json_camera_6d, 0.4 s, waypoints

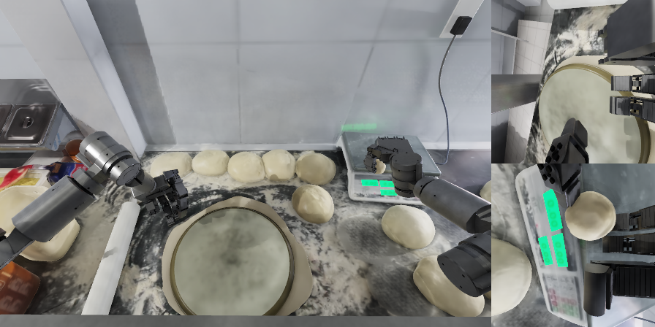R 518 5 918, 0 68 74, -74 50 -45, 48, tips -58 -61 140, -73 -122 139, -43 -127 132, -5 -90 64. L -213 168 736, 60 80 -4, -49 41 77, 47, tips -57 82 129, -64 134 124, -42 161 129, -11 105 31. Base. Camera 803, -1 -69 -72
{"right": {"position": [0.518, 0.005, 0.918], "rotation": [0.673, 0.543, -0.503, -0.740, 0.496, -0.455], "gripper": 0.048, "thumb": [-0.058, -0.061, 0.140], "index": [-0.073, -0.122, 0.139], "middle": [-0.043, -0.127, 0.132], "ring": [-0.005, -0.090, 0.064]}, "left": {"position": [-0.213, 0.168, 0.736], "rotation": [-0.634, 0.444, -0.633, -0.486, 0.408, 0.773], "gripper": 0.047, "thumb": [-0.057, 0.082, 0.129], "index": [-0.064, 0.134, 0.124], "middle": [-0.042, 0.161, 0.129], "ring": [-0.011, 0.105, 0.031]}, "base": [0.000, 0.000, 0.000]}

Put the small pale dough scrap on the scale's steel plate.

{"right": {"position": [0.518, 0.005, 0.916], "rotation": [0.674, 0.538, -0.506, -0.739, 0.493, -0.459], "gripper": 0.033, "thumb": [-0.059, -0.061, 0.140], "index": [-0.073, -0.122, 0.140], "middle": [-0.043, -0.127, 0.132], "ring": [-0.006, -0.090, 0.064]}, "left": {"position": [-0.213, 0.168, 0.736], "rotation": [-0.634, 0.443, -0.634, -0.487, 0.409, 0.772], "gripper": 0.050, "thumb": [-0.057, 0.082, 0.129], "index": [-0.064, 0.133, 0.123], "middle": [-0.042, 0.161, 0.129], "ring": [-0.011, 0.105, 0.031]}, "base": [0.000, 0.000, 0.001]}
